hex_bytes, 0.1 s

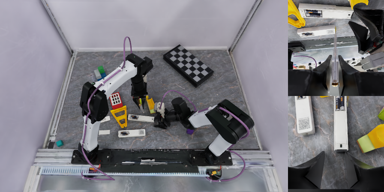R 40 929 355, -87 48 9, 13 5 99, 44. L -35 795 389, 11 95 -29, 99 -12 1, 13. Camera 953, -2 87 49, 100 3 0

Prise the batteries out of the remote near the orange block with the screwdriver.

7F38068147F98087F97BF8008008007F9806802FFF
